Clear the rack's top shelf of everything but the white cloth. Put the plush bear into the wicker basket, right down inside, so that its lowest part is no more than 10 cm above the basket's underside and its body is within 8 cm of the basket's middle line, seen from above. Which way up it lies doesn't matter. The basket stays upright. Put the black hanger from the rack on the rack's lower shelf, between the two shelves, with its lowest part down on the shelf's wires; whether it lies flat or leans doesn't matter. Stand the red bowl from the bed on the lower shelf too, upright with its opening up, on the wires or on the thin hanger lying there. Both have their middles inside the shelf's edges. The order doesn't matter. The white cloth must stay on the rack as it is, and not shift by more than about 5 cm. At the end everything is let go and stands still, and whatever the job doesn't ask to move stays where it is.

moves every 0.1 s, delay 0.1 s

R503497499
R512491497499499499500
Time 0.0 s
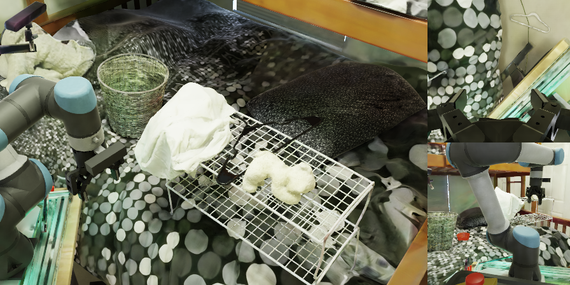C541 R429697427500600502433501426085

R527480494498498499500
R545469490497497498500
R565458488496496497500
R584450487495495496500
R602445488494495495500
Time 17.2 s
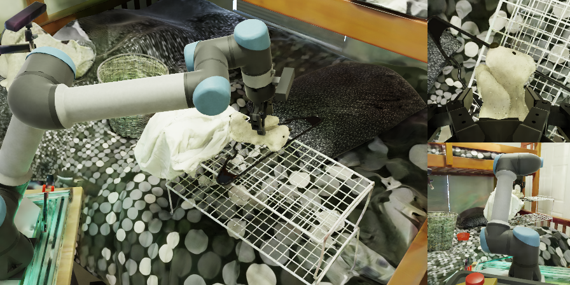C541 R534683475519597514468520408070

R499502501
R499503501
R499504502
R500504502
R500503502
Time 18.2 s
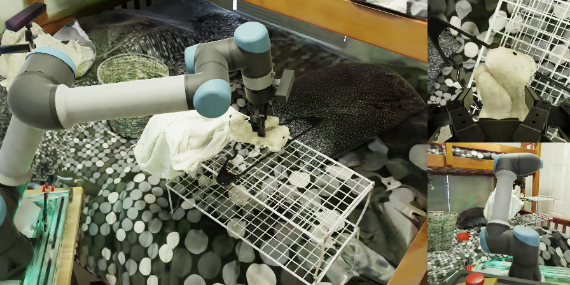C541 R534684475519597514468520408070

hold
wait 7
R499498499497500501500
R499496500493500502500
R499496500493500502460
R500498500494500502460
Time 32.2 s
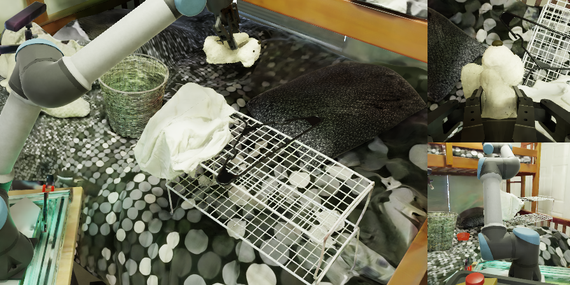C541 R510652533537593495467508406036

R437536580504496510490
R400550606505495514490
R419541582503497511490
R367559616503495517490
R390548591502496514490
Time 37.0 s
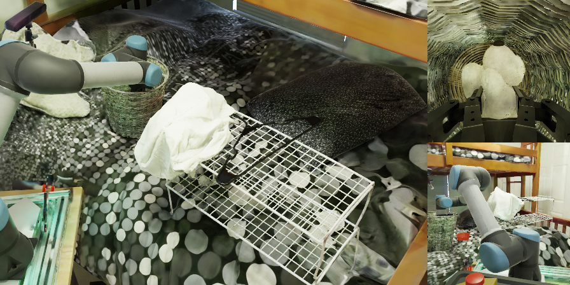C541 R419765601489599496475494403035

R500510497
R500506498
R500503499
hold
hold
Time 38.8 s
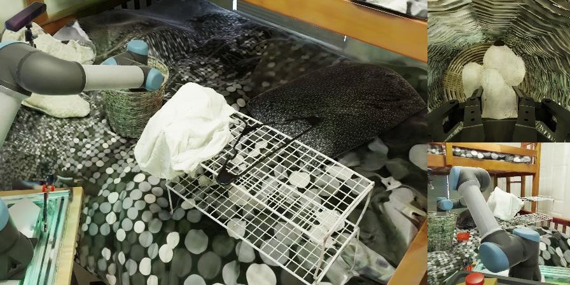C541 R419768600488599496474493404041

R499500500500500500527
R499500500500500500511
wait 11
R501492502
R504470508
R506437514
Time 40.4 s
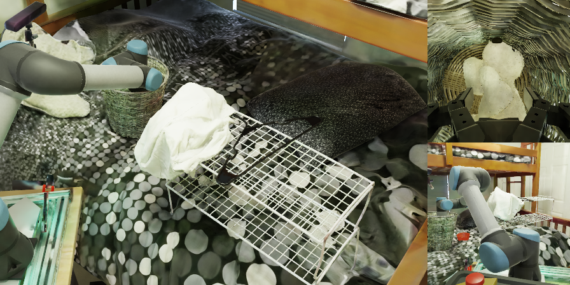C541 R418768600488599496474493404068

R507399518
R505367518
R503387513
R498375507
R493374500
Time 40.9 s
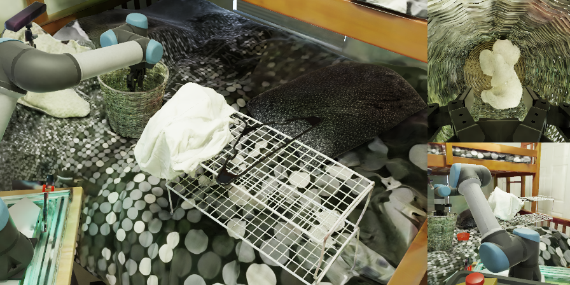C541 R420737605488599496474493404068

R493400498
R491404494
R491424493
R493446494
R495465496
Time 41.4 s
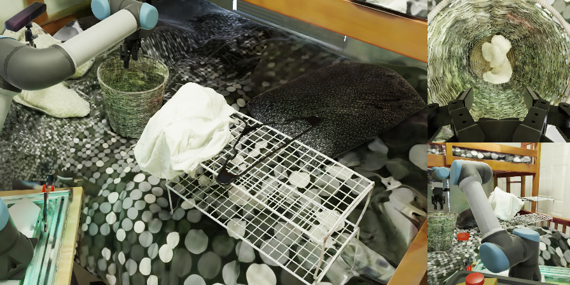C541 R418711604488599496474493404068

R497480497
R498489499
R499494500
R499496500
hold
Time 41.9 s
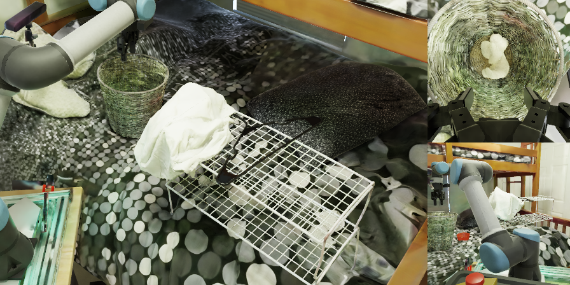C541 R417705603488599496474493404068

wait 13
R502501499
R508504498500500497500
R515507494500500493500
R525512490500501489500
R535515484500502484500
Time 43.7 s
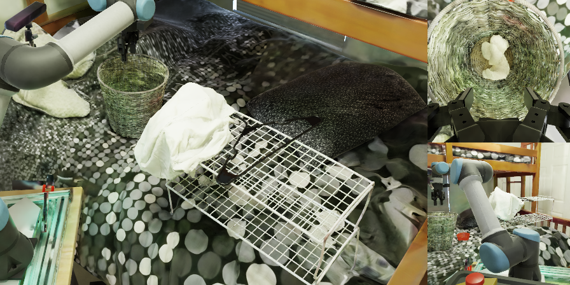C541 R418705603490599496474494404068

R545518478501504480500
R552519471501506476500
R557520464501507472500
R559518455501509469500
R558516447502510467500
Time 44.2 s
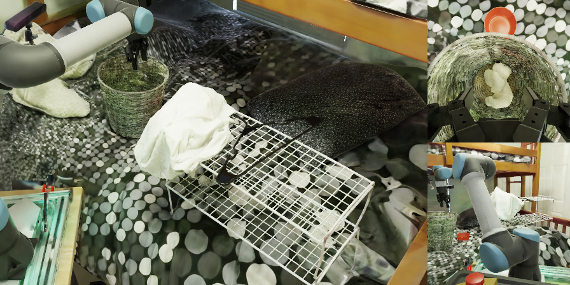C541 R433712595514599497469501405068

R555513438502512465500
R551509429502513464500
R544504421502514464500
R536500414503515464500
R528495409503516465500
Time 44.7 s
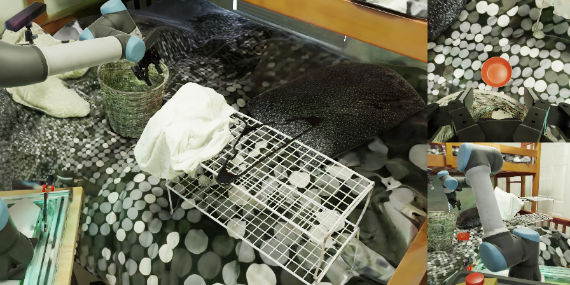C541 R447715578545589495462514409068

R519492406503517467500
R511490406503517469500
R504488409503516472500
R498488415503515475500
R495488424503513478500
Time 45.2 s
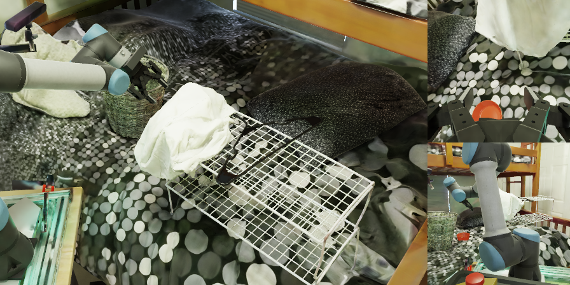C541 R452714552571570488455531416068

R493490437503511482500
R494492453502508487500
R496494469501505492500
R498496481501503495500
R500498489
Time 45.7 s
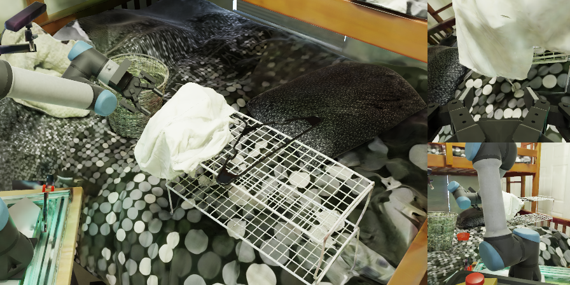C541 R451711535580557482453541422068

R501499494
R501499496
R502499498
R502499498
hold
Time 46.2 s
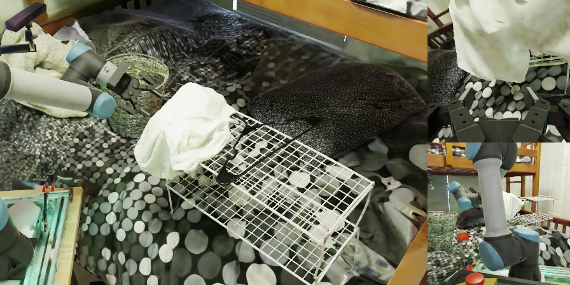C541 R450711533581556482453542422068

hold
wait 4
R501504504499499501500
R505516512499495503500
R512533525498490504500
R519554539497483506500
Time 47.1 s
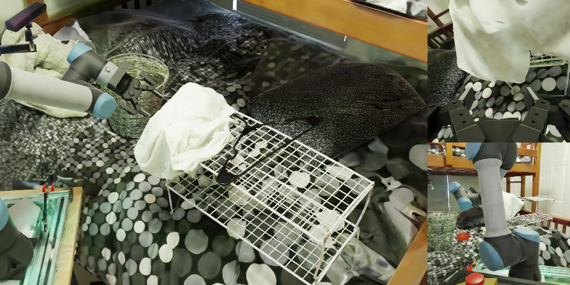C541 R451712534581557483454541421068

R524574552496476507500
R528590561494470507500
R528601566493465505500
R525607566493462503500
R520608562493460500500
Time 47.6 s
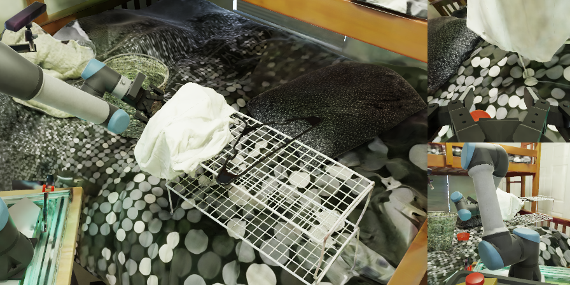C541 R458733548579561499472535411068

R515603555493461498500
R509593546493464496500
R504578536494470495500
R501558525496477495500
R500539516497485496500
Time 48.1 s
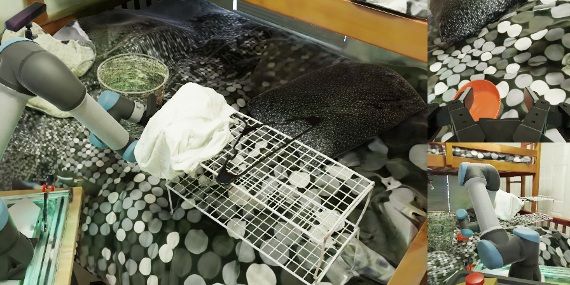C541 R462762564575561525508529405068

R500523509499491498500
R500513504499495499500
R500507502
R500505501
R500504501
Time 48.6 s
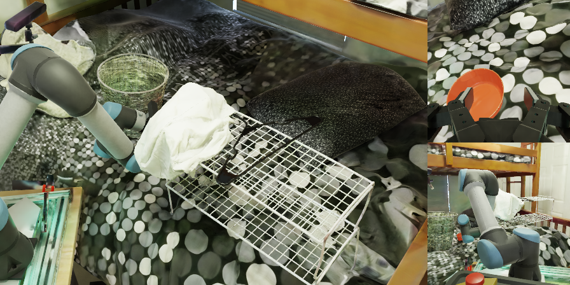C541 R462769567574559532519527405068

R500503501
R500502500
hold
hold
hold
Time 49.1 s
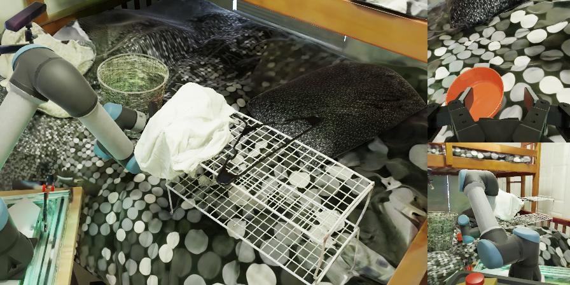C541 R462770567574559532519526405068

hold
R509512504500502502500
R525535510500504504500
R534547513499505506500
R530542511499504505500
R522531508499503504500
R512518504
R506509502
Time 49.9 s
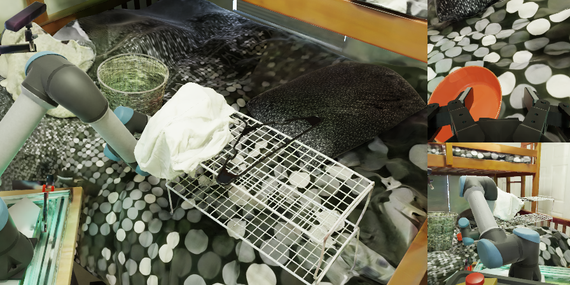C541 R470780570572563529515526405068

R502505501
R501502500
hold
hold
hold
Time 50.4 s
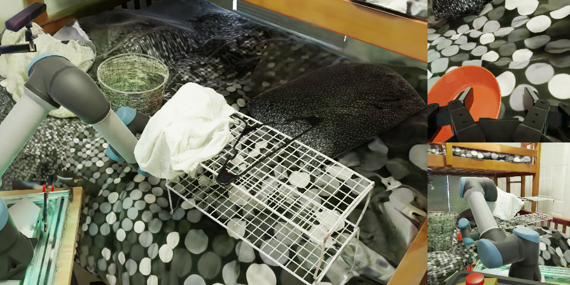C541 R471782570572564528514526405068

hold
R500499500500500500460
R500499500500500500460
R500499500500500500460
hold
R500499500500500499460
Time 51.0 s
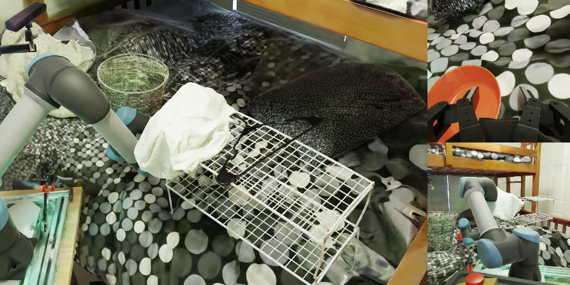C541 R471782570572564528514526404038

R500499500501500499462
R500499500501500499472
R499500500500500500472
R499501500500500500485
R499502500500500500494
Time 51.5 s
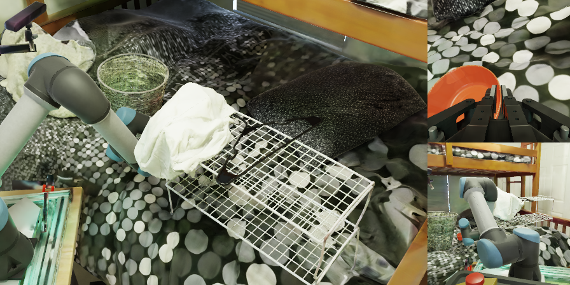C541 R471781570572563528514527405006

R499502500500500500494
R499502500500500500494
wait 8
R497495497
R488481488499501502494
R474462474498502503494
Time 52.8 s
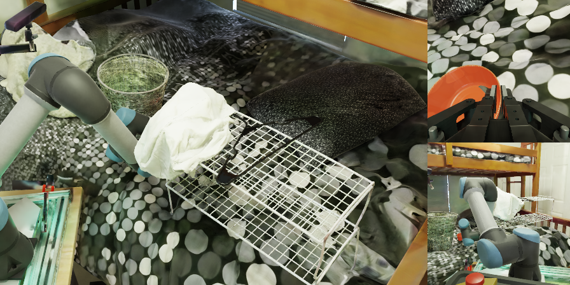C541 R471781570572563528514527405006

R459441457497503504494
R444427441496505504494
R432422428496505504494
R445438441497504503494
R443444438497504503494
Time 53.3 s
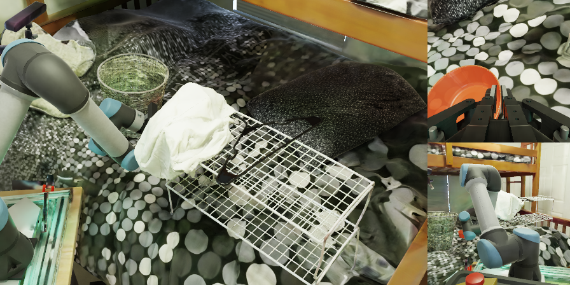C541 R458766557570567523510524403006

R447454442497504503494
R455463451498503502494
R468474465498503501494
R480483478
R490489488
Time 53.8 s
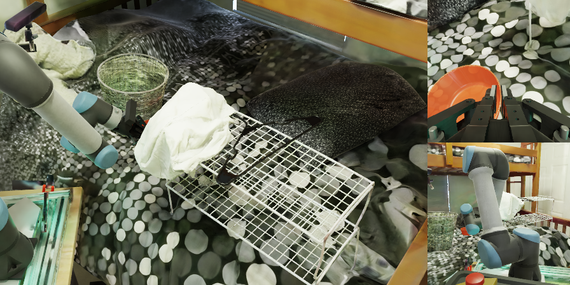C541 R443754541569570518505520402006

R496492495
R499494498
R500495499
R501496500
R501497500
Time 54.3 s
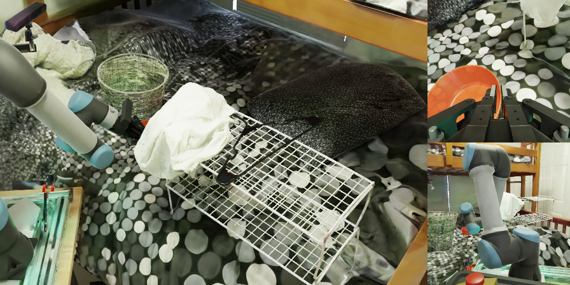C541 R441752539569570517504520402006

R501498500
hold
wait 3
R504496500501499500494
R513482500502498501494
R526459498504497502494
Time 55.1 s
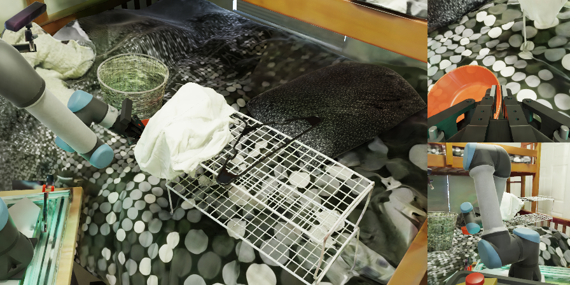C541 R442751539569570518505520402006

R540430494507495502494
R552399487509494502494
R558370476512492501494
R546391478509493500494
R541372467511492498494
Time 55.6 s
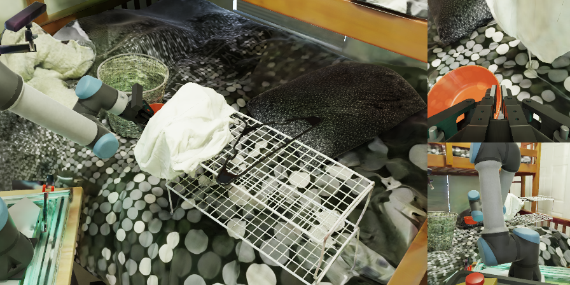C541 R453730536567570527509528404006

R527404473508494498494
R522381462509492496494
R512361451510491494494
R507384458508493495494
R494368450509492492494
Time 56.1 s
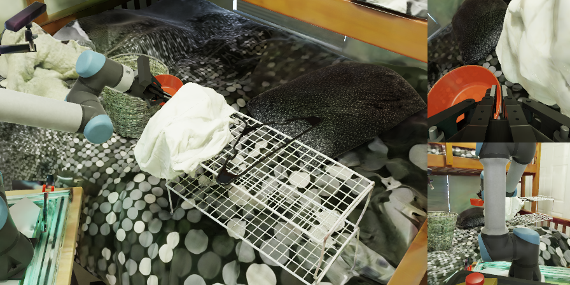C541 R463691525566564540519537409006

R491403463506494494494
R480392457507493492494
R468387456507492490494
R472409464505494492494
R464410466505494491494
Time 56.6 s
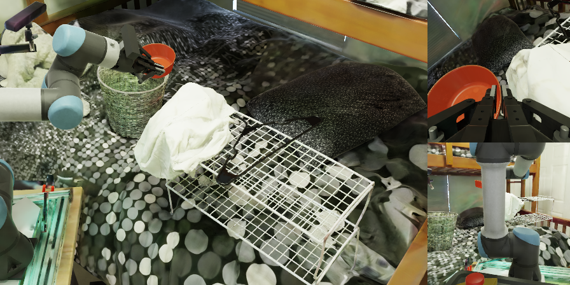C541 R459662514567556548527542413006

R463422471504495491494
R467437477503495493494
R476455484502497495494
R485472490501498497494
R492485495
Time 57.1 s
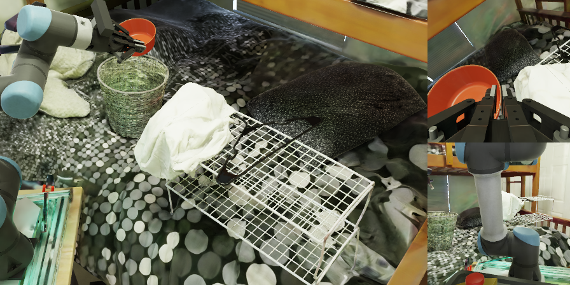C541 R450640505568549554535543417006

R496492498
R498496499
R499497499
R500498500
hold
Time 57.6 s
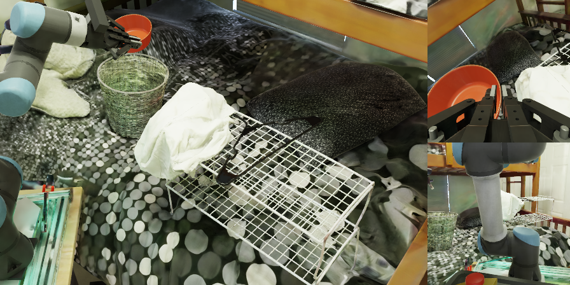C541 R448637504569548555536543417006

hold
hold
hold
R509505494499501500494
R531514477497505500494
R563529449494511499494
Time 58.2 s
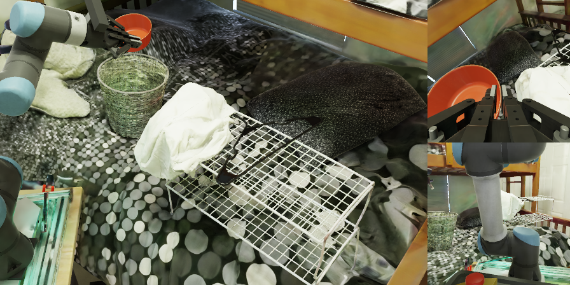C541 R449637504569548554536543417006

R596547412490518499494
R585543420491516500494
R601559386488520501494
R574547410491515501494
R586563371488520502494
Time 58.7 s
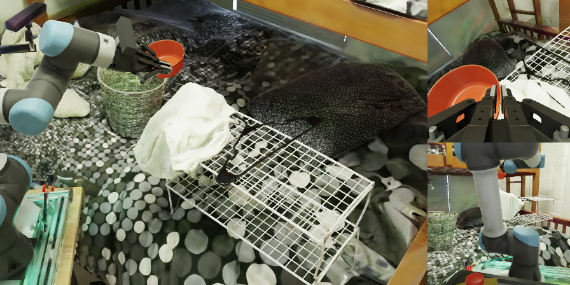C541 R472648483576551539523535409006

R563551397490516502494
R570568355488521504494
R551555385490516503494
R535542413493512503494
R535557379491516504494
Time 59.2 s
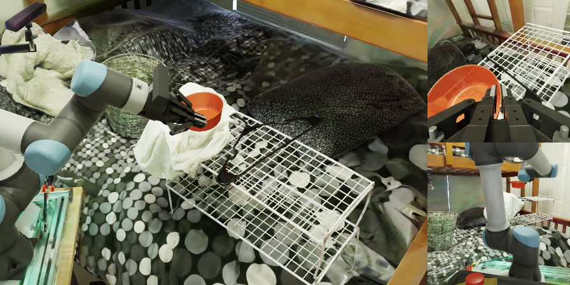C541 R494664448581556518505525403006

R524545405493512504494
R524565360491518506494
R516553388493514505494
R509566360491517506494
R503552393493513505494
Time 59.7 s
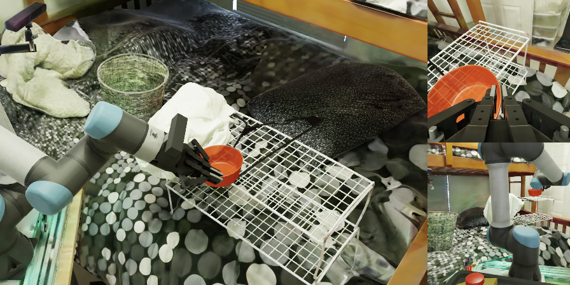C541 R503680411579561500488515402006

R495559378493515506494
R493545409495511505494
R488547407495511505494
R487540423496509505494
R489530444497507503494
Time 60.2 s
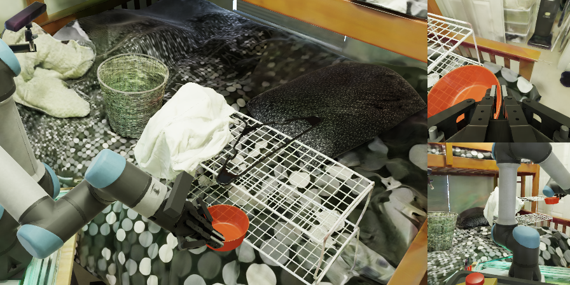C541 R502693383576564487476509403006

R491521464498505502494
R494513481499503501494
R496508491
R498506496
R498505498
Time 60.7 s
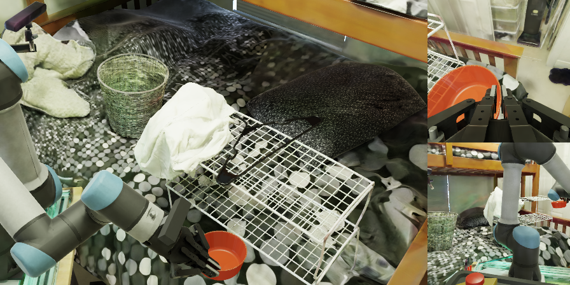C541 R500698372574565481471506405006

R499504499
R499503500
hold
hold
hold
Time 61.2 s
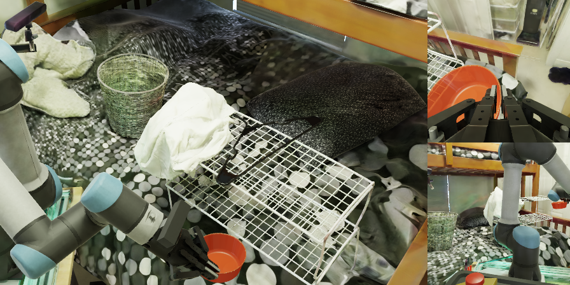C541 R499699371574565481470506405006

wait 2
R508501502501499500494
R527507508503496499494
R555518517506491497494
R586533530510486494494
R610550546514482493494
R593543541512485494494
